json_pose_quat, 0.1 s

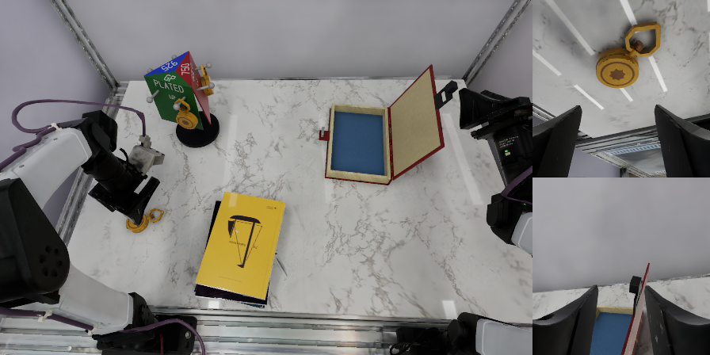R 417 -328 282, 96 13 26, 20 -93 -29, 47. L 246 396 69, -3 -1 -100, -43 -90 2, 74. Camera -3 24 704, 48 7 -87, 5 -100 -5
{"right": {"position": [0.417, -0.328, 0.282], "rotation": [0.174, -0.604, 0.053, -0.776], "gripper": 0.047}, "left": {"position": [0.246, 0.396, 0.069], "rotation": [0.006, 0.975, -0.222, -0.013], "gripper": 0.074}}

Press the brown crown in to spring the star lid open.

{"right": {"rotation": [0.173, -0.604, 0.053, -0.776], "gripper": 0.046}, "left": {"position": [0.258, 0.395, 0.082], "rotation": [0.000, 1.000, -0.012, 0.002], "gripper": 0.079}}
